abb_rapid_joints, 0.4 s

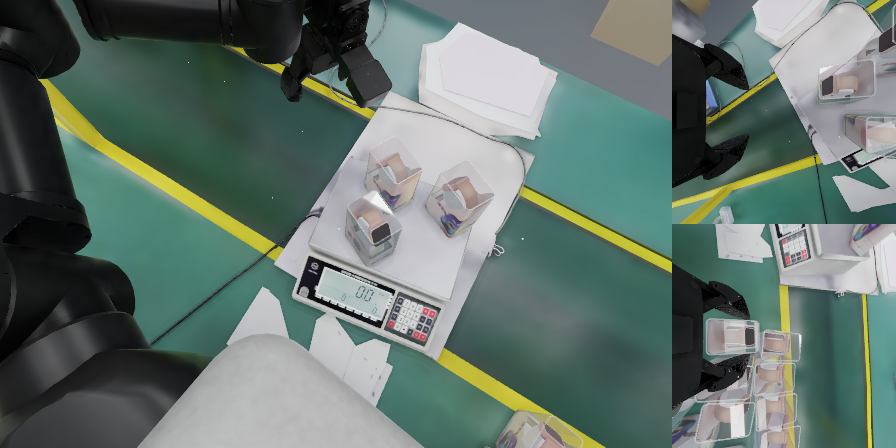R joints -115 -90 146 -141 -101 30 -41, 299 -262 123, 40 13 -91, 30 -95 0, 67. L joints -111 77 -113 -112 -10 31 -89, 430 447 273, 1 21 -98, -99 11 1, 84. Camera 154 34 884, 22 29 -93, 80 -61 0
T_ROB_R: MoveAbsJ [-115.3,-90.5,145.7,-140.9,-101.3,29.7,-40.8], vmax, fine, tool0;
T_ROB_R: g_MoveTo 66.8;
T_ROB_L: MoveAbsJ [-111.2,77.0,-113.1,-112.0,-10.0,30.6,-88.8], vmax, fine, tool0;
T_ROB_L: g_MoveTo 83.8;

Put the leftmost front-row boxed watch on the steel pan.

T_ROB_R: MoveAbsJ [-117.7,-92.7,142.8,-143.1,-101.4,37.3,-38.4], vmax, fine, tool0;
T_ROB_R: g_MoveTo 53.2;
T_ROB_L: g_MoveTo 82.7;
